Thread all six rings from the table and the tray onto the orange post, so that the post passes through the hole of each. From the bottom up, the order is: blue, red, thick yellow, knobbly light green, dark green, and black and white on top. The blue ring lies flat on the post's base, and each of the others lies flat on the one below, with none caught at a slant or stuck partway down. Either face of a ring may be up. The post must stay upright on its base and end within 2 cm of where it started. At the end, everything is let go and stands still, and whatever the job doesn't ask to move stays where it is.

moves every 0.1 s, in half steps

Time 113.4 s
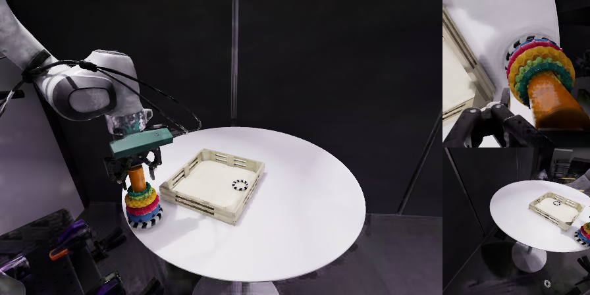C529 R444601377499600500419499441075e384457314

hold
hold
hold
hold
hold
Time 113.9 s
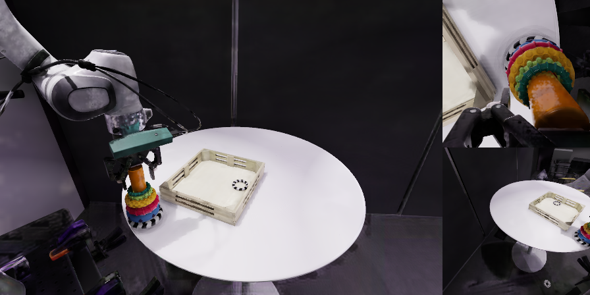C529 R444600377500600500419500441075e383457314

hold
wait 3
R498472499
R498442499
R498392499
R497350501501498503500
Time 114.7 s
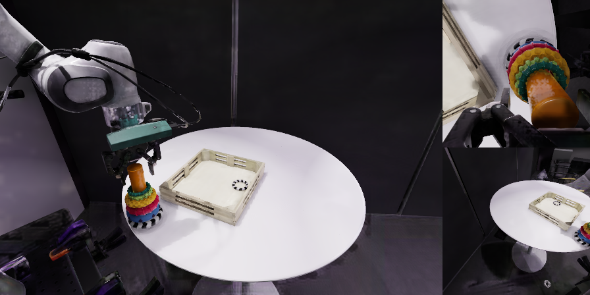C529 R445593376501600498419500442075e379457311

R529350520503492503500
R558368541503486503500
R592442558503480505500
R622512570499476508500
R639570576498474512500
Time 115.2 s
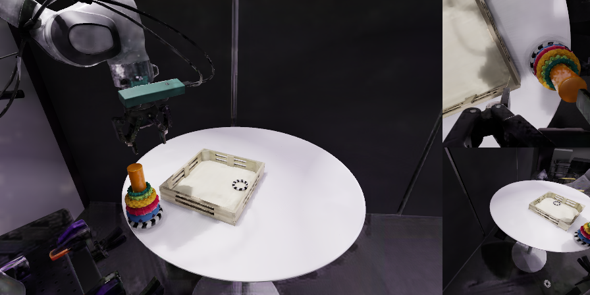C529 R457574382506600500423505436075e376458308

R653606585497474514500
R661620592499474515500
R664624595500474513500
R664622595501474511500
R665620593501476509500
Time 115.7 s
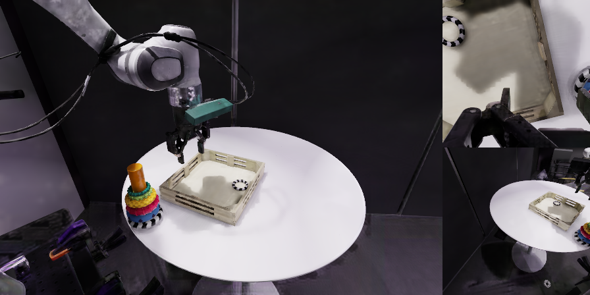C529 R483591395502600500433501426075e409463324

R665618593500476506500
R664618591500476506500
R659616587500476506500
R652616580498476506500
R626604565497478508500
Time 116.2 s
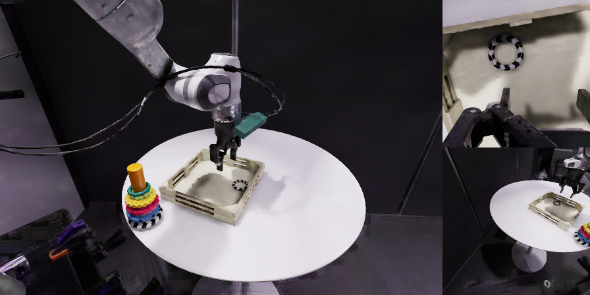C529 R507605408502600501441503419075e432479336

R604590554496482507500
R566568537496486507500
R539548522496490505500
R517534512494492504500
R504526506494492504500
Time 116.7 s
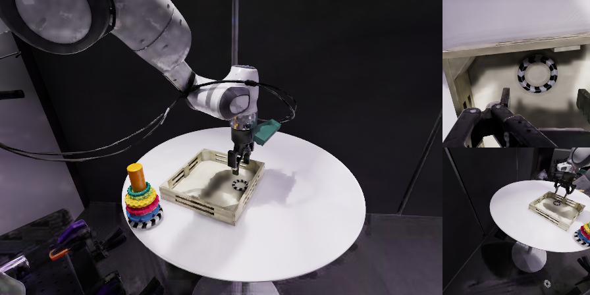C529 R520613414502600502445503416075e442492341

R499522502494492504500
R497524501494492504500
R500524500494494504500
R502522501
R502514501
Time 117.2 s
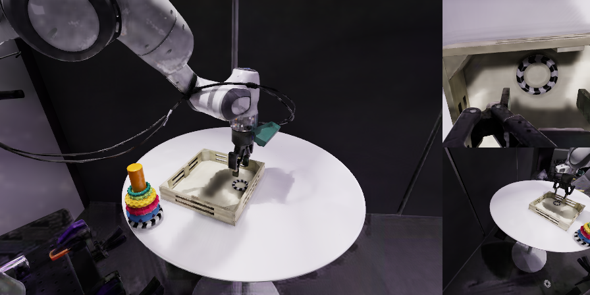C529 R520616414500600499448499414075e443495342

R502504501
hold
R499492497
R499494497
R497496497
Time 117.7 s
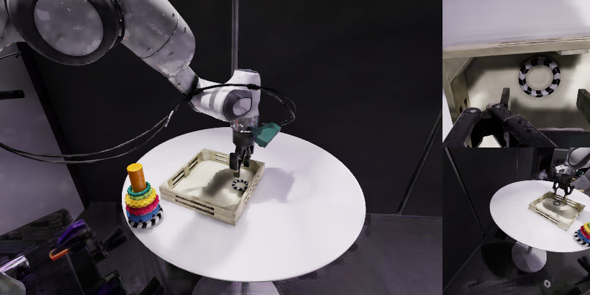C529 R520617415500600499449499414075e444496343

R495496496
R494496498
R494496498
R494496498
R494496498
R493520496
R491546495
R489566494
R494578498
R503574505
R508562509506502496500
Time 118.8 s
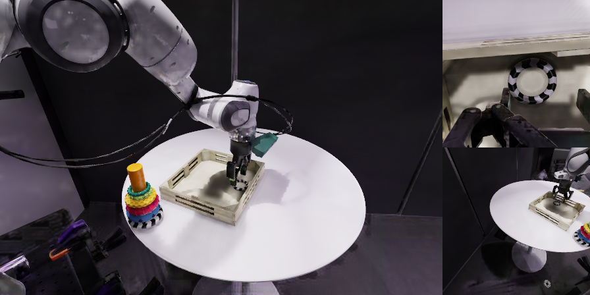C529 R518624412497600498449497414075e445498344

R509552509504500495500
R511544510504500495500
R511532510504500495500
R513524513504500495500
R515518513504500495500
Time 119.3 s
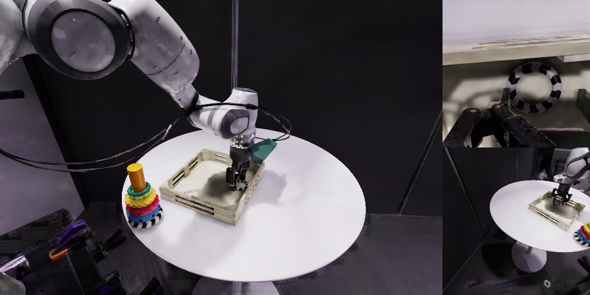C529 R517630412497600499448497414075e446501344

R513516511502500494500
R513516511502500494500
R513516511502500494500
R511516510
R510512508
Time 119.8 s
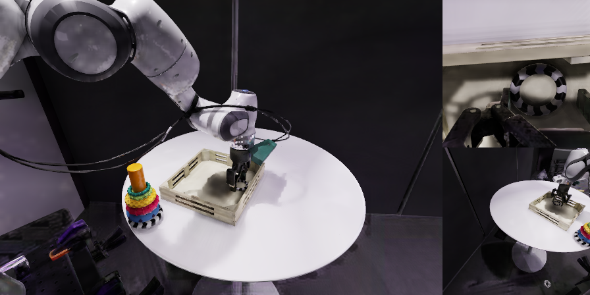C529 R518631413499600500449499414075e446502345

R509506505
R508500503
R504498501
hold
hold
